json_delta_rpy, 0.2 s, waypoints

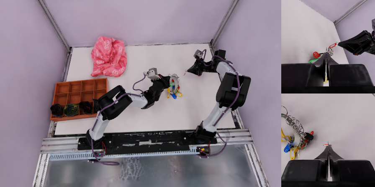R 422 -297 111, 46 77 -45, 86 -51 0, 2. L 361 -146 130, 90 -43 -7, -25 -64 72, 2. Camera -177 47 947, 47 -2 -89, -5 -100 0

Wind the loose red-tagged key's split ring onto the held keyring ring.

{"right": {"position": {"x": -7.7, "y": 20.4, "z": 4.6}, "rotation": {"roll": 0.8, "pitch": 0.7, "yaw": 5.5}, "grip": 0.00}, "left": {"position": {"x": -1.2, "y": -19.4, "z": -28.6}, "rotation": {"roll": 2.7, "pitch": 1.7, "yaw": 0.0}, "grip": 0.00}}
